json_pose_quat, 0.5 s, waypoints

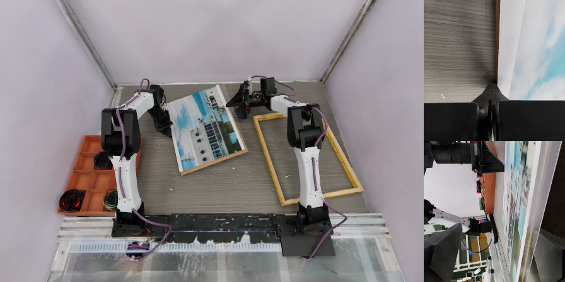R 486 -53 97, 6 98 -20, 6 -20 -98, 81. L 409 230 13, 4 -18 -98, 27 -94 18, 0. Camera -115 14 859, 50 2 -87, 0 -100 -2
{"right": {"position": [0.486, -0.053, 0.097], "rotation": [0.633, -0.773, -0.006, -0.042], "gripper": 0.081}, "left": {"position": [0.409, 0.230, 0.013], "rotation": [0.090, 0.986, 0.140, 0.005], "gripper": 0.000}}

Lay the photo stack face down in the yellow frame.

{"right": {"position": [0.485, -0.053, 0.081], "rotation": [0.612, -0.757, 0.124, -0.191], "gripper": 0.033}, "left": {"position": [0.412, 0.221, 0.011], "rotation": [0.097, 0.985, 0.144, 0.003]}}
